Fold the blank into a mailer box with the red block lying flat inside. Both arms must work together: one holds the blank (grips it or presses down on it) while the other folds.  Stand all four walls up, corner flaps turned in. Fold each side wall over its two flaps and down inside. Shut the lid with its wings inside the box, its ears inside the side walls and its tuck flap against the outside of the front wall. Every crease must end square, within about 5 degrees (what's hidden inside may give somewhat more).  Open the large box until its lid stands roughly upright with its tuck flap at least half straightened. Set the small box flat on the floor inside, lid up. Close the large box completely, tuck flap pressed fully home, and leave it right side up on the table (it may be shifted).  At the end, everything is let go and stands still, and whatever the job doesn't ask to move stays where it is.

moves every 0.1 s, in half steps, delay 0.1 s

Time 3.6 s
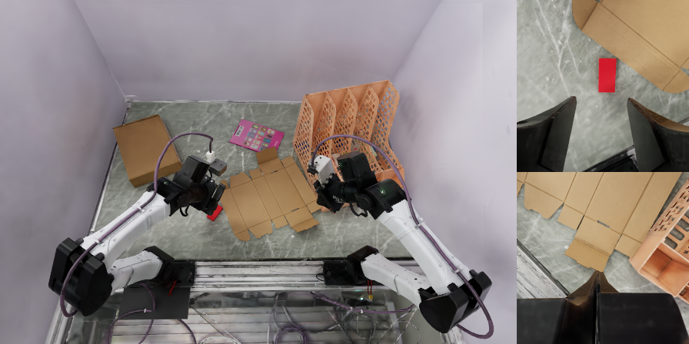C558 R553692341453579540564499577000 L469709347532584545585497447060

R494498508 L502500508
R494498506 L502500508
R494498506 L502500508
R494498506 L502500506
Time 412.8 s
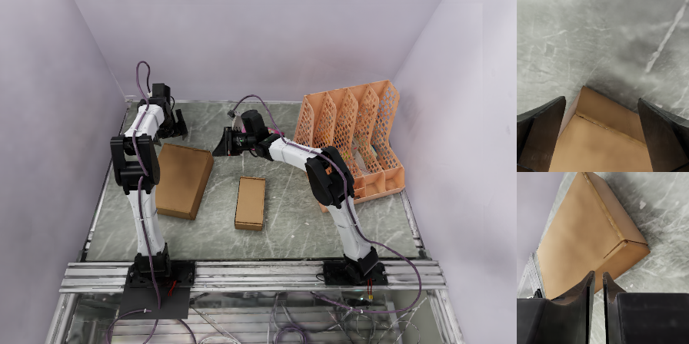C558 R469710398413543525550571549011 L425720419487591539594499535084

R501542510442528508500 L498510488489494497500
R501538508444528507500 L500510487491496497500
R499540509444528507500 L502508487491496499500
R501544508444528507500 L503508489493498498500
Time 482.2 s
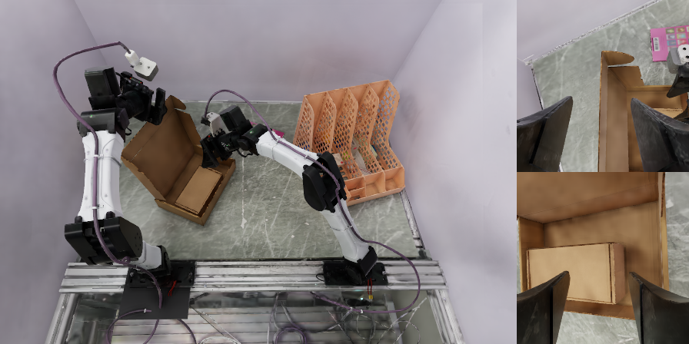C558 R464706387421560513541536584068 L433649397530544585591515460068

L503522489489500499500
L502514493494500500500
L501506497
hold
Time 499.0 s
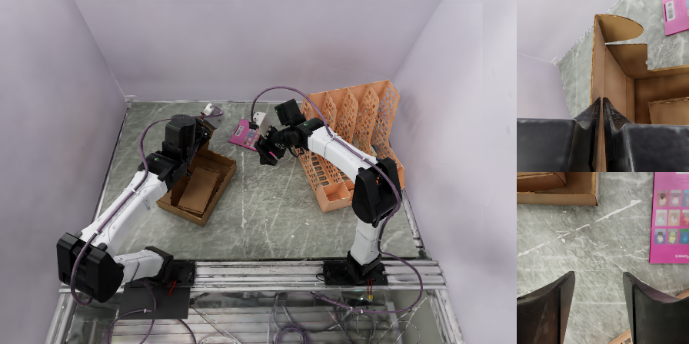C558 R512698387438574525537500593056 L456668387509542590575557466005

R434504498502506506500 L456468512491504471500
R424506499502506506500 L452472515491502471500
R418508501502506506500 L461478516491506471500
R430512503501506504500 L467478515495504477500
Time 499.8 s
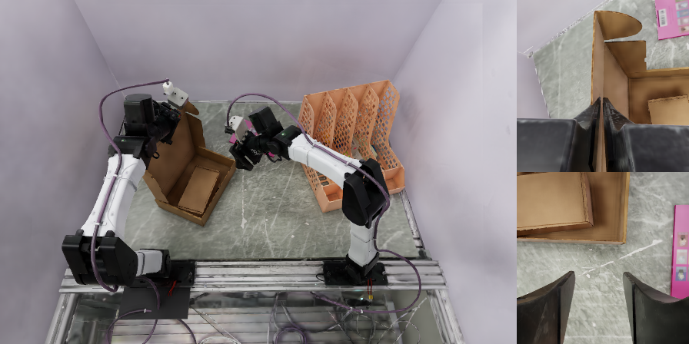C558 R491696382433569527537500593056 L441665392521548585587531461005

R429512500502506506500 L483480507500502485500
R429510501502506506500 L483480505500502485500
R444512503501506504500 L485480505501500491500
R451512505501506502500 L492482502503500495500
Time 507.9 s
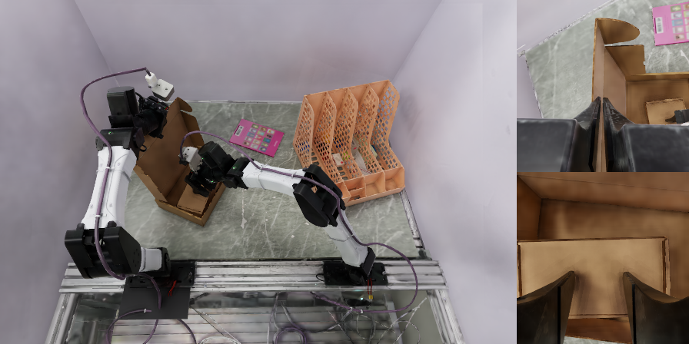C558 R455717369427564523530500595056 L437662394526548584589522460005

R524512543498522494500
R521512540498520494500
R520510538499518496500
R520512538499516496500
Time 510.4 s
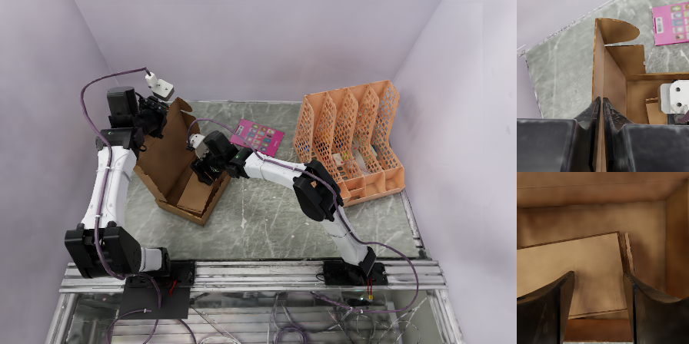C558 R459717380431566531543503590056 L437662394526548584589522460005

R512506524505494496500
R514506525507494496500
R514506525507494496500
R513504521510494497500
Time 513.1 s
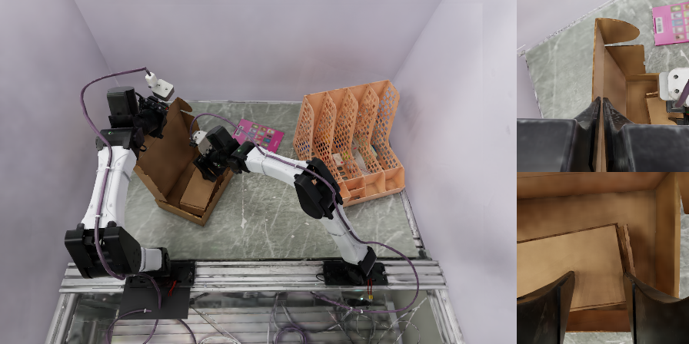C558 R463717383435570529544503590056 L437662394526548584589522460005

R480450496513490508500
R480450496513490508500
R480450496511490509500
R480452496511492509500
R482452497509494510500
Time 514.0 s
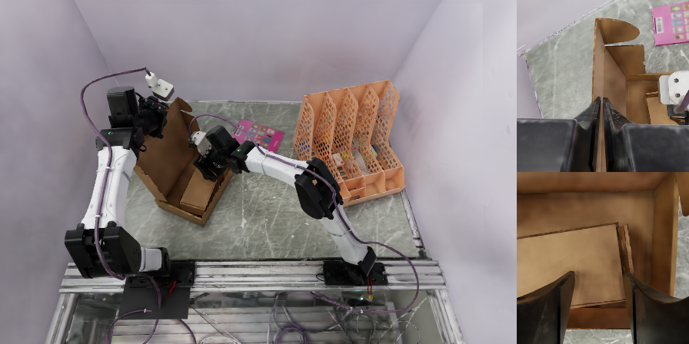C558 R463716383436571529541499591056 L437662394526548584589522460005

R485466499504498511500
R487480498502500508500
R489496497
R493510498
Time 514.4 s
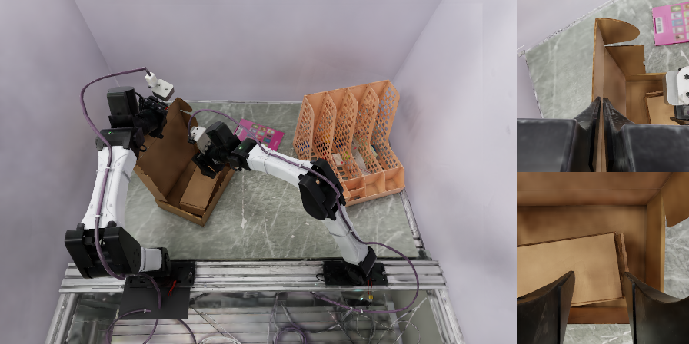C558 R462710384433567531541498591056 L437662394526548584589522460005

R496512499
R498514501
R500516500
R502516499
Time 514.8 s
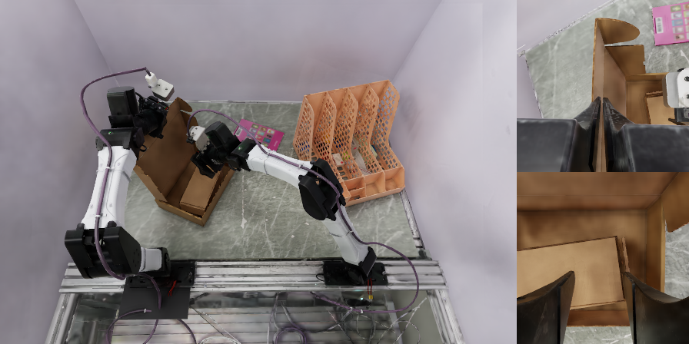C558 R461709384432566532541498591056 L437662394526548584589522460005

R502516499
R504516499
R504516499
R504516499
R507520510486492502500
R512522519475484506500
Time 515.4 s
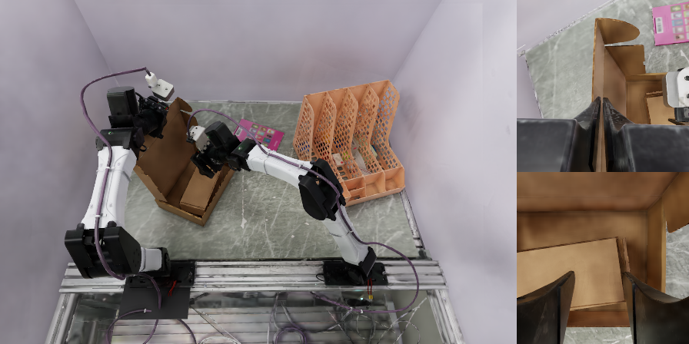C558 R461709383431565531541499591056 L437662394526548584589522460005

R514524525465478509500
R525526534461476508500
R524528516468480504500
R516530491477482499500
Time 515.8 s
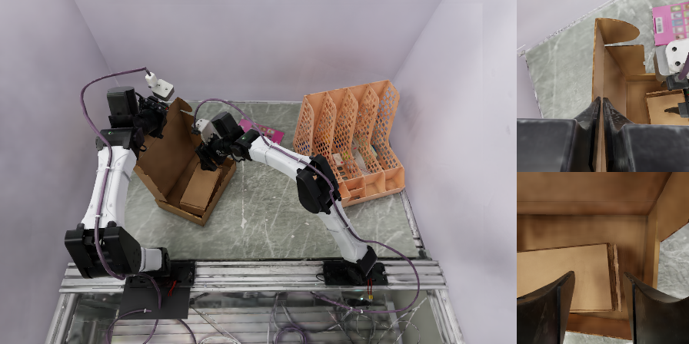C558 R462711390425563518534514593056 L437662394526548584589522460005

R509532474486486496500
R499528471492486496500
R500526479497490497500
R501530483496492495500
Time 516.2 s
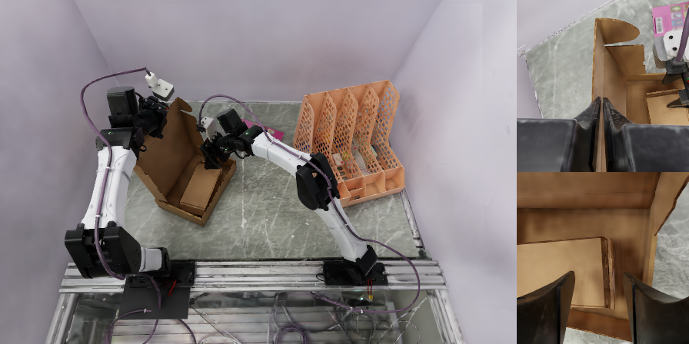C558 R463713391424564512531520593056 L437662394526548584589522460005

R501534485496492495500
R501534485498492494500
R501536485498494494500
R502538487498494494500
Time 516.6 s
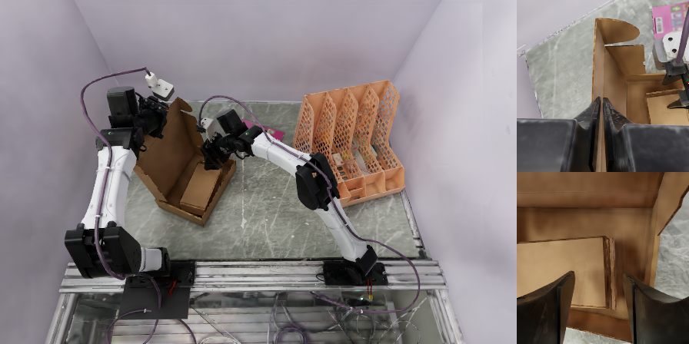C558 R463713390424564511530521593056 L437662394526548584589522460005

R502540487499494496500
R501538489499494496500
R501536489499494496500
R499530490499494496500
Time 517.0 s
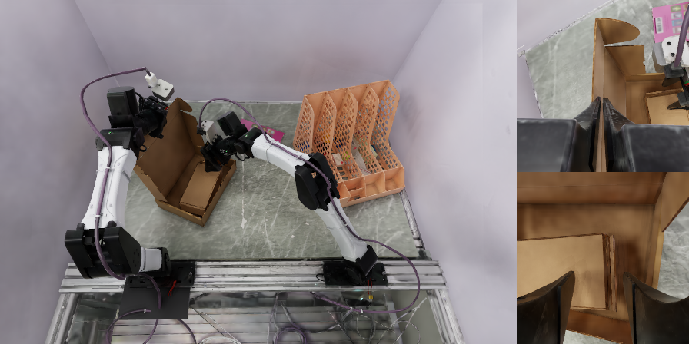C558 R464716389424564510530521593056 L437662394526548584589522460005

R499532492499494496500
R501534489499494496500
R501534489499494496500
R501530489499494496500
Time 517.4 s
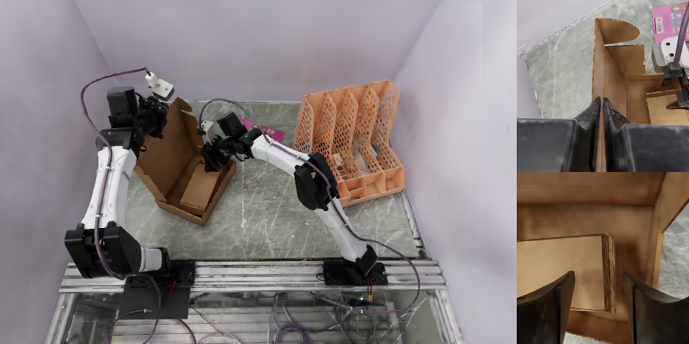C558 R463717390424564510530521593056 L437662394526548584589522460005

R501528489499494496500
R501528489499494496500
R503528489499494496500
R503526489499494496500
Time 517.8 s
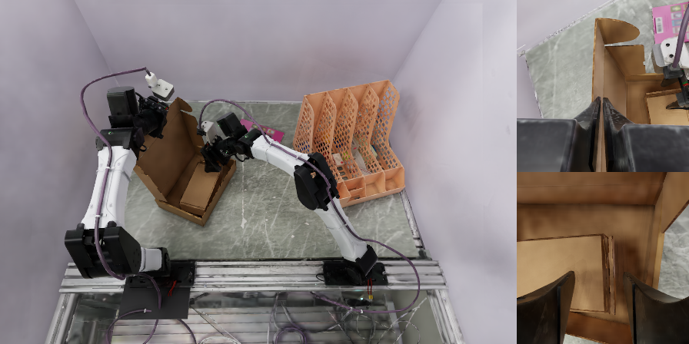C558 R463717390424564510530521593056 L437662394526548584589522460005

R501520491
R502514493
R502514493
R503514495
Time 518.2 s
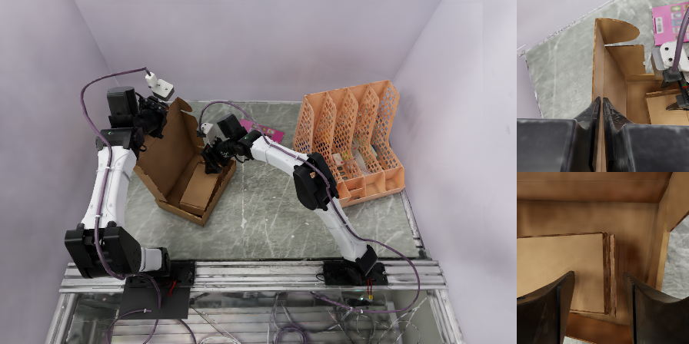C558 R463718389423564509528521594056 L437662394526548584589522460005

R505514494
R505514494
R505512494
R505512494
R505512494
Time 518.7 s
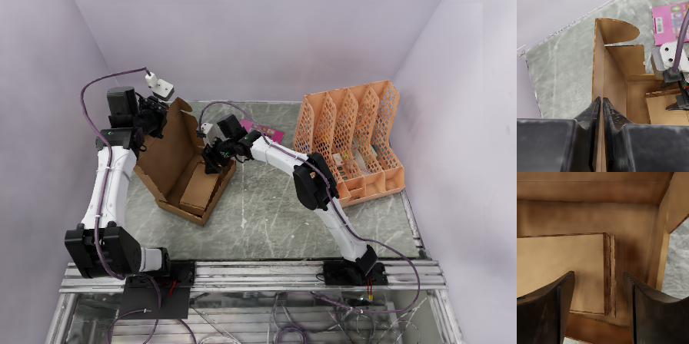C558 R463718389423563509527520594056 L437662394526548584589522460005

R505512494
R505512494
R505512494
R505512494
R505514494496502495486
R505516494496502495486
R505516494498502494490
R508516499498504494500
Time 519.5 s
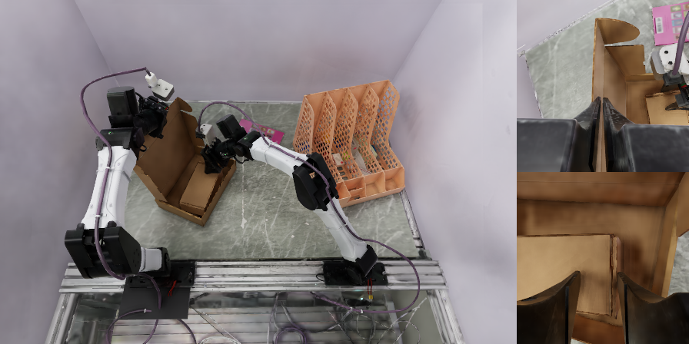C558 R462718388422563507526521594043 L437662394526548584589522460005

R508516499498504494500
R508516498498504494500
R508516498498504494500
R507516496498504494500
R509516495498504492500
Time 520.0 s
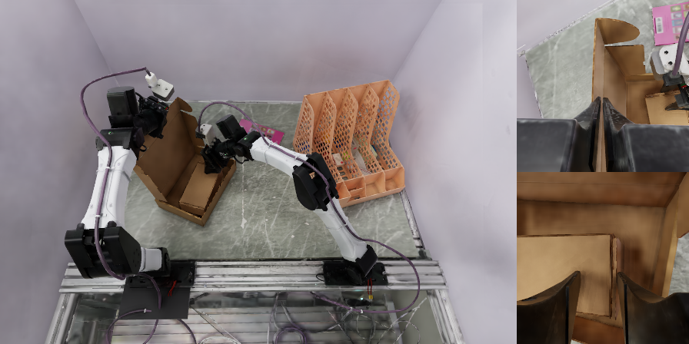C558 R462718388422562507525521594043 L437662394526548584589522460005

R508516493498506492500
R510516493498506492500
R510516493498506492500
R510516493497506490500
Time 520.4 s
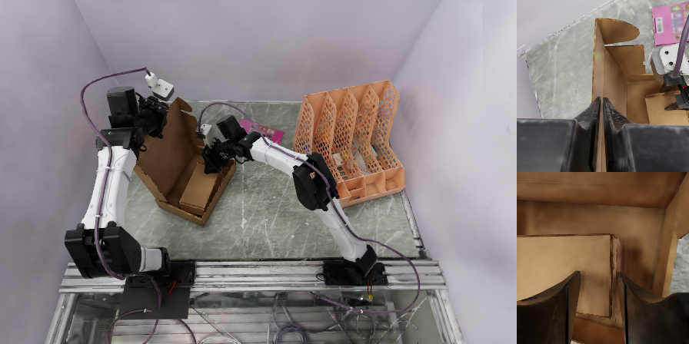C558 R462718388421562507525521595043 L437662394526548584589522460005

R510516493497506490500
R511516494497506490500
R511516494497506490500
R510518493497506490500
R510518493497506490500
R511518494497506490500
R511516494497506490500
R511514496497506490500
R510512499497506490500
R511508501497506490500
R511506503497506490500
R512502505497506490500
R513498507497506490500
R513492508498504492500
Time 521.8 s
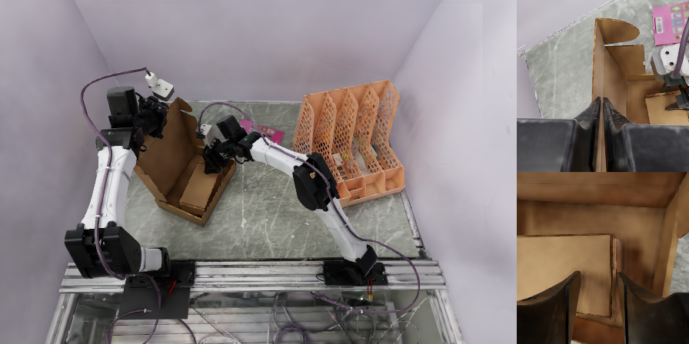C558 R462718388422562507525521594043 L437662394526548584589522460005

R514488510498504492500
R514478510498504494500
R512468511498506494500
R512456511501506496500
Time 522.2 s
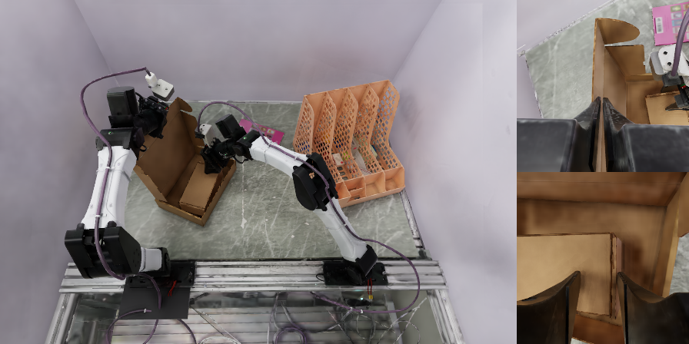C558 R462718387423564506526522594043 L437662394526548584589522460005

R508444512
R501438496510504499500
R489434478517504501500
R482428464524504503500
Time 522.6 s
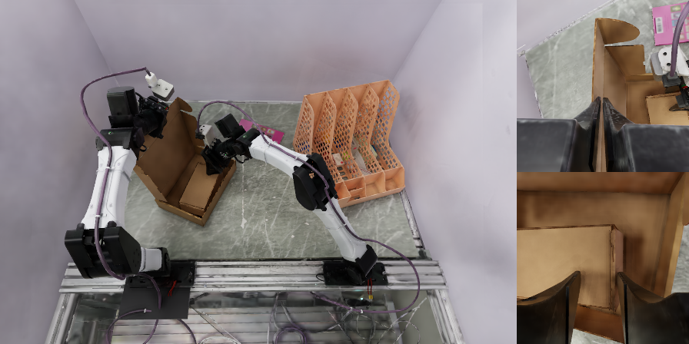C558 R464718386427568506528522593043 L437662394526548584589522460005

R479424446528502502500
R474422445528500504500
R477420459527502506500
R480418477524504509500
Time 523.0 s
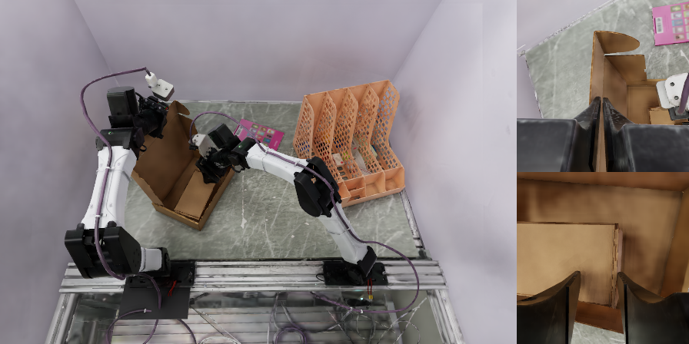C558 R462718376430571510527513595043 L437662394526548584589522460005

R486416496521506512500
R485416500519506513500
R485414500517504514500
R484414495517504514500
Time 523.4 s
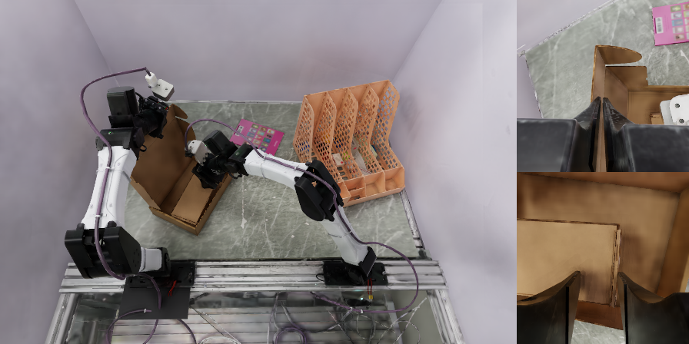C558 R461718373432572514528508596043 L437662394526548584589522460005

R482412491517502515500
R484412488517502515500
R482410489516502516500
R482410495516502516500
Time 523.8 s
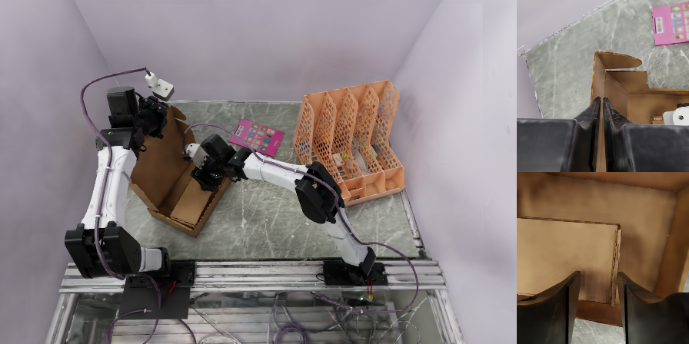C558 R461717370434573517528504596043 L437662394526548584589522460005

R484412503514502519500
R486412509512502519500
R487412511510502520500
R487412511510502518500
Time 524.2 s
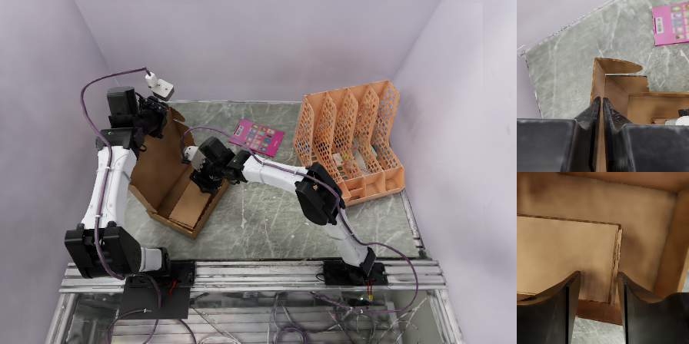C558 R461717368434573518528502596043 L437662394526548584589522460005

R487412511510502518500
R487412511510502518500
R487418511510502518500
R489434512507502515500
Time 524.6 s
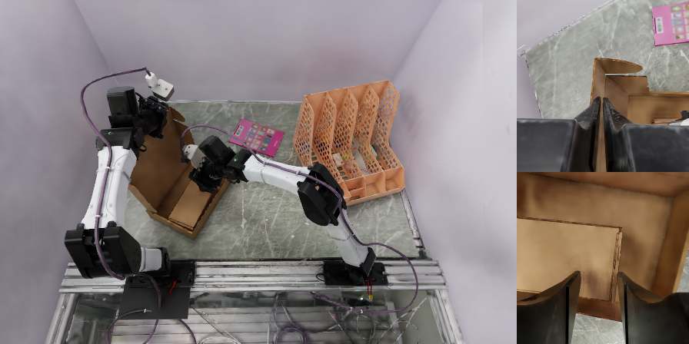C558 R460713368432571519527501596043 L437662394526548584589522460005

R491462511505502509500
R491490511
R495504510
R497508509
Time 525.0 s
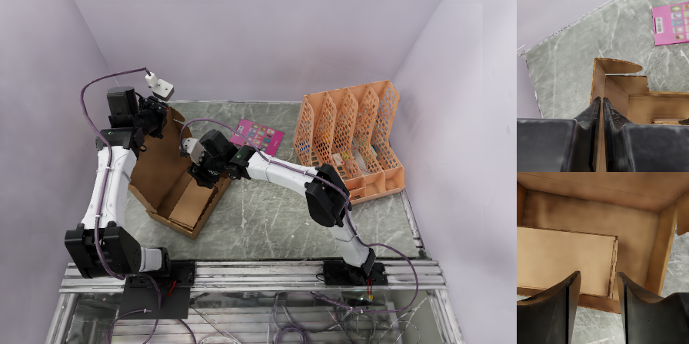C558 R459705368429567521527499596043 L437662394526548584589522460005

R496510508
R497512503
R497514503
R499518503
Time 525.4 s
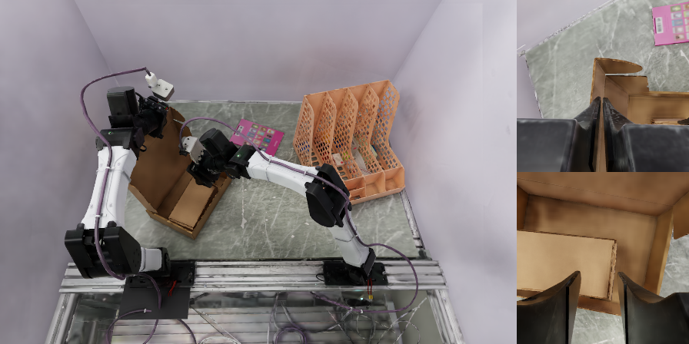C558 R458704369428566521527499596043 L437662394526548584589522460005

R500520500
R500518500
R502514499
R502506499
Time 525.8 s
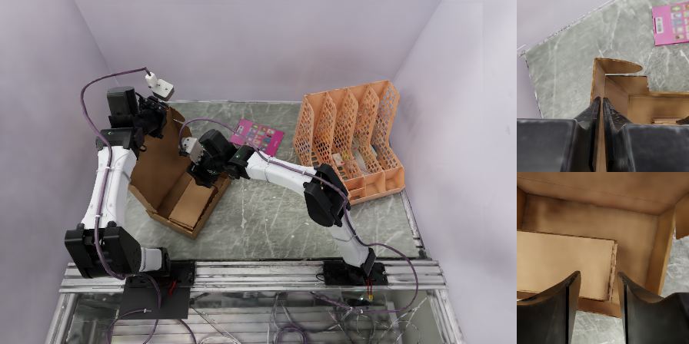C558 R458706369428566521528499596043 L437662394526548584589522460005

hold
hold
hold
R504510505489506504513
R505522509477514507513
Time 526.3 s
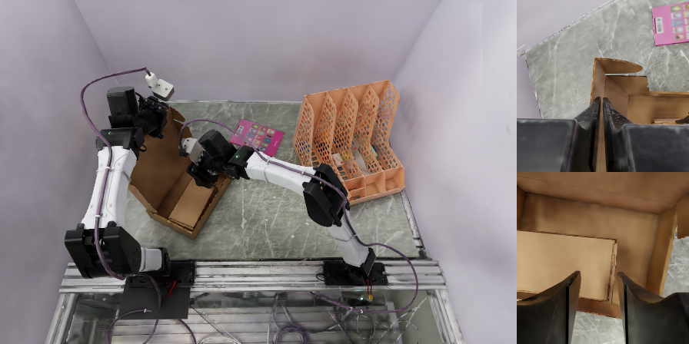C558 R458706369428567521528500596044 L437662394526548584589522460005

R506532513466518513510
R507544517460522513500
R507546510469516508500
R508546499478508503500
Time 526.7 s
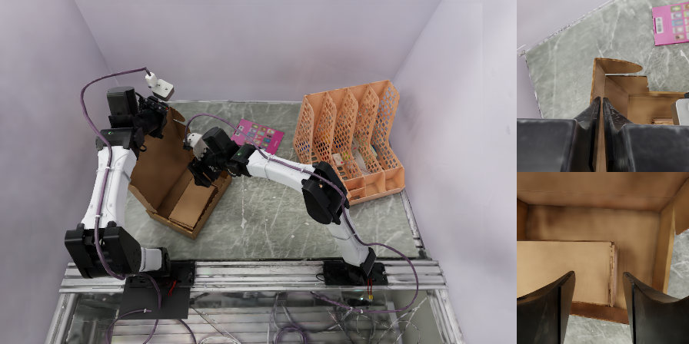C558 R458708372426565519536513593055 L437662394526548584589522460005

R505542490485502500500
R505538488492500501500
R505538490494498500500
R505540490
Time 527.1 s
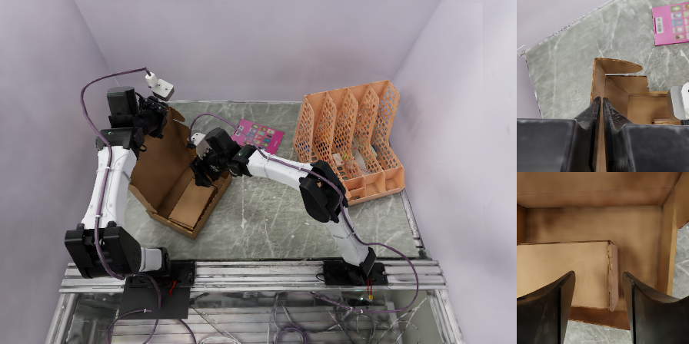C558 R458711372426564518538519590055 L437662394526548584589522460005

R506536492
R506536492
R508536491
R510536491494498495500
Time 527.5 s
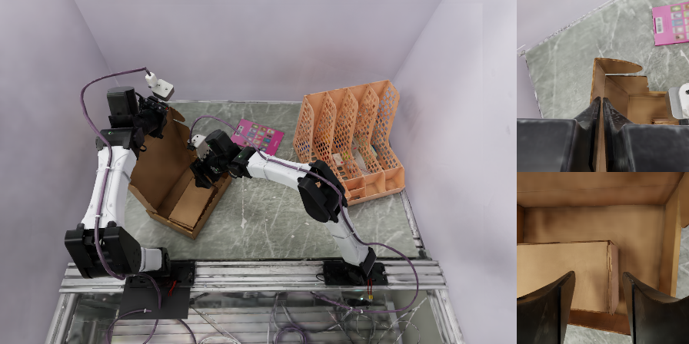C558 R458713372425564518538519591055 L437662394526548584589522460005

R510538491494498495500
R510538491494498495500
R510536491
R510534491
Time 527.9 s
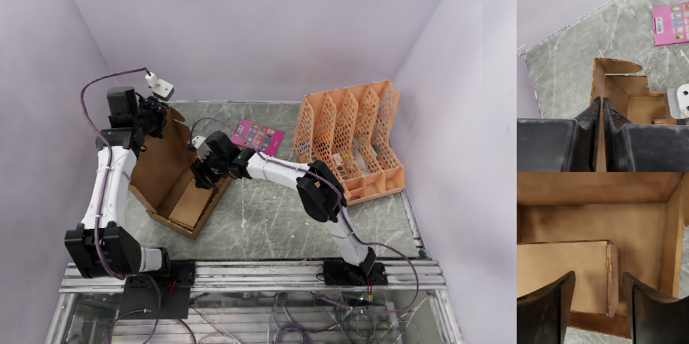C558 R458715372425564518538519591055 L437662394526548584589522460005

R510532491
R512532490
R512532490
R512532490
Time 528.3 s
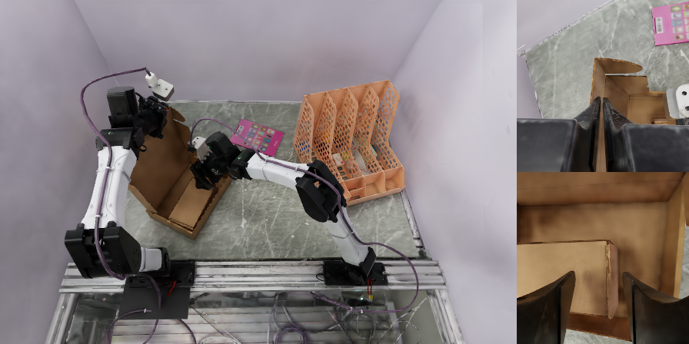C558 R458716372425564518538519591055 L437662394526548584589522460005

R510528491
R510528491
R512528490
R510524493
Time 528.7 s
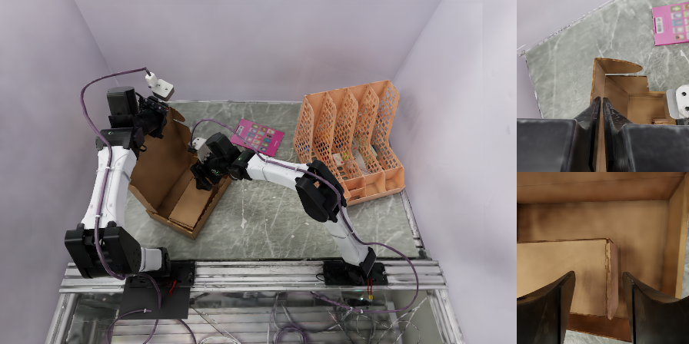C558 R458717372425564517538520591055 L437662394526548584589522460005

R507516496
R504508499
R504508499
R504508501
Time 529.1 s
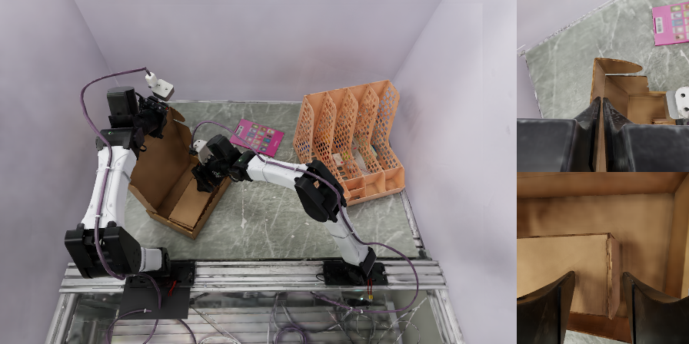C558 R459718371425565516537521591055 L437662394526548584589522460005

R504506501
R504506499
R504506501
R504506499
R504508499
R504506499
R504506499
R504506499
R504506501
R504506499
R504506499
R504506499
R504506499
R504506499
R504506499
R504506499
R504506499
R504506501
R505508503
R506506506
R510506512
R512506517
R513506521
R512506519
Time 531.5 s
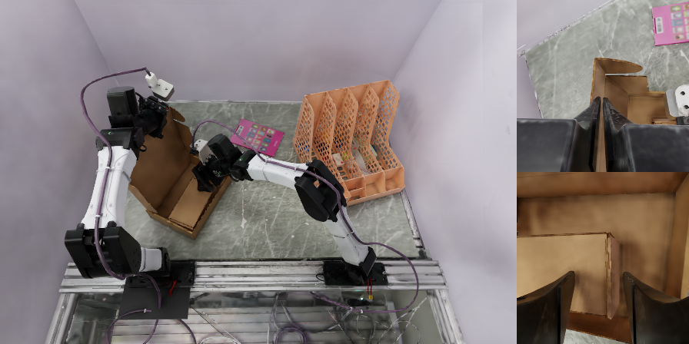C558 R459719371425564514536522590056 L437662394526548584589522460005

R514506523
R515504527505502496500
R513504529505502496500
R514504531505502496500
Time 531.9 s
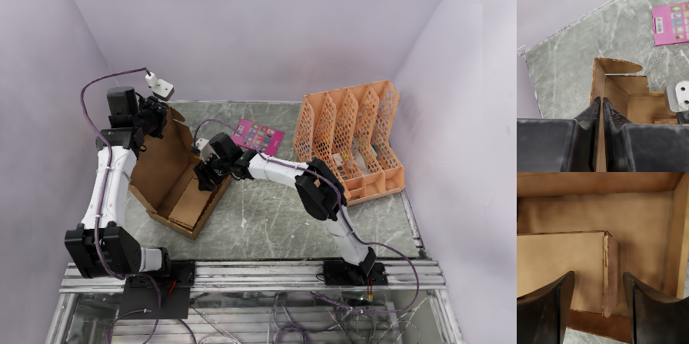C558 R460719372424564513536524590056 L437662394526548584589522460005

R513504529507502496500
R513504529507502496500
R513504527507504496500
R510504526509504495500
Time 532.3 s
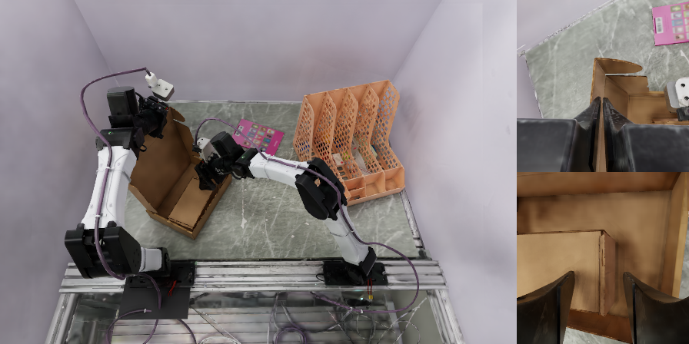C558 R460719373424564512535525590056 L437662394526548584589522460005

R510504524509504495500
R510504524509502495500
R510502524509502495500
R509504522507504496500
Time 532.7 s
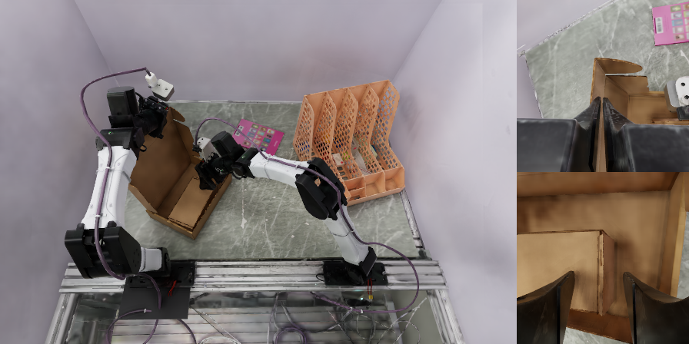C558 R460719373424564513535524590056 L437662394526548584589522460005

R508504518505504496500
R507504515505504496500
R506504513505502496500
R504504513505502496500
R507502515505504496500
R507500517505504496500
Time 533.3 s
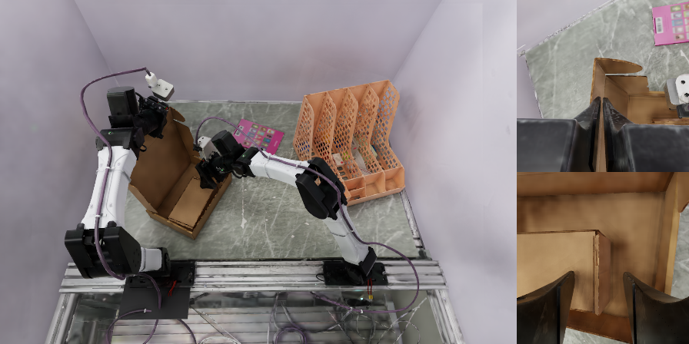C558 R461719374424564513535524591057 L437662394526548584589522460005

R509500522505504496500
R512500525505504496500
R514500531505504496500
R513500529
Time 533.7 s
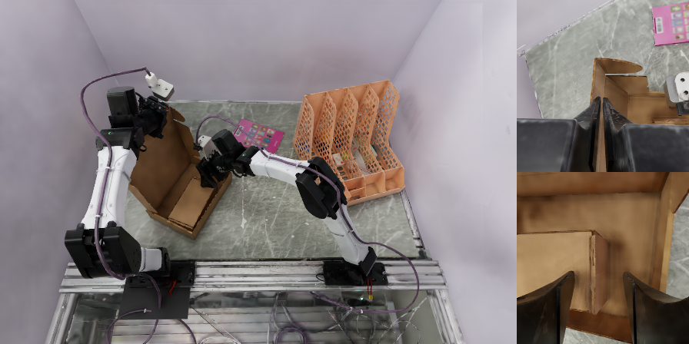C558 R462719376425564514536523591057 L437662394526548584589522460005

R512500524
R510500520
R508500518
R508502518
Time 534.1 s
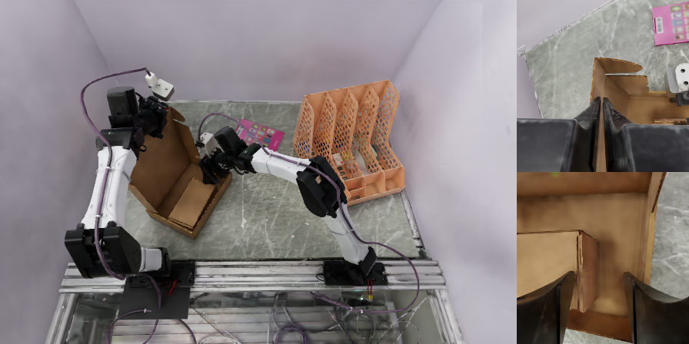C558 R463719379425565515537522590057 L437662394526548584589522460005

R510500520
R511502522
R512500524
R511502522
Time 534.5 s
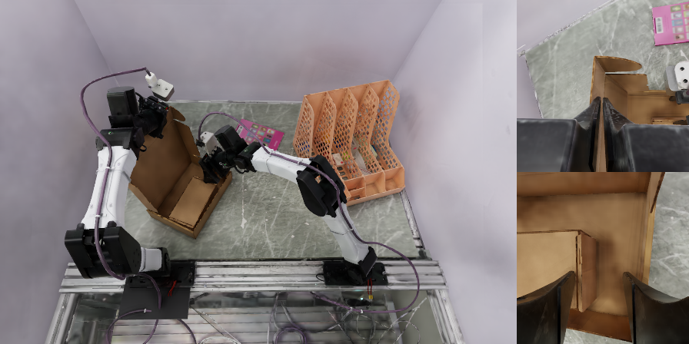C558 R463719380425565515536521591056 L437662394526548584589522460005

R510502520
R507502517
R507502515
R506502513
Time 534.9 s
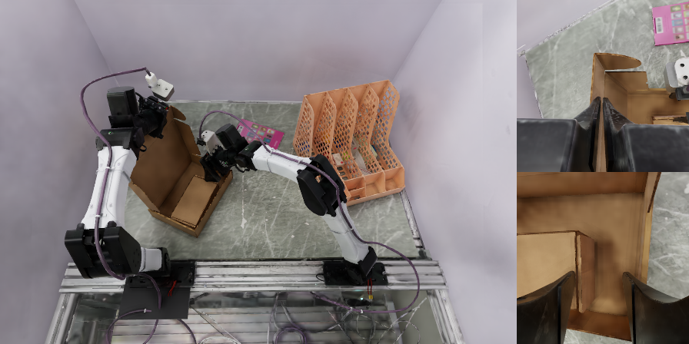C558 R464719381425565515536520591055 L437662394526548584589522460005

R506502511
R506502511
R506502511
R506502511
R506502511
R506502511
R506500511498502501480
R506500511498502501480
